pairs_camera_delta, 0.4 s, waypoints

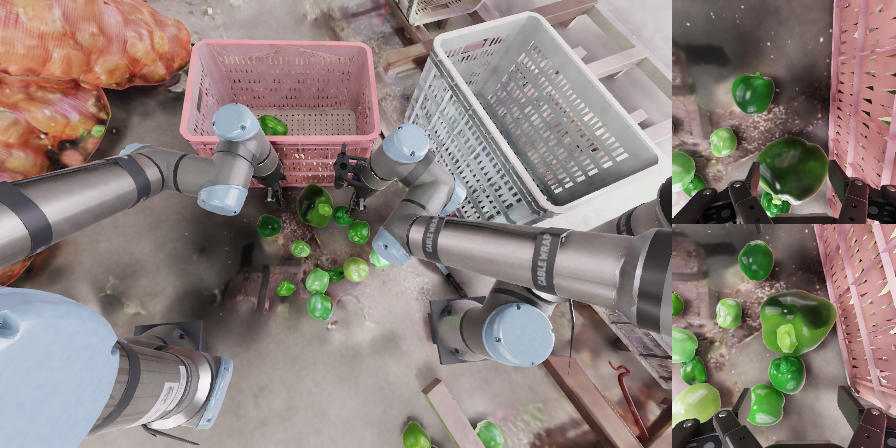R 37 -71 791, -32 26 91, 11 -95 31, 86. L -155 -96 787, 9 28 96, 0 -96 28, 74. Camera 905, 6 -31 -95

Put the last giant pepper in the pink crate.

R: position x=-1 y=+5 z=+14 rotation rx=+0.0 ry=+0.1 rz=+0.0 grip=+1 | L: position x=-1 y=+6 z=+14 rotation rx=-0.2 ry=+0.0 rz=+0.2
